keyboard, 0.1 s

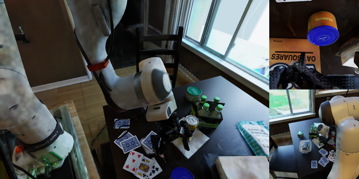R 132 482 196, 27 79 -55, 90 1 44, 87. Camera 629, -2 65 76, 100 3 0

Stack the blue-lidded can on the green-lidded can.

> a1 f5 s1
